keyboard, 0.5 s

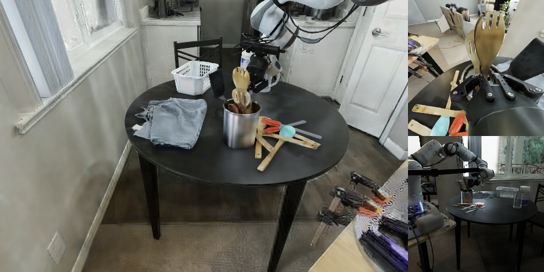R 146 357 798, -45 50 -74, -86 -1 52, 21. Camera 551, 1 56 83, 100 -1 0

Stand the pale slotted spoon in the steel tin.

> f7 w1 z19
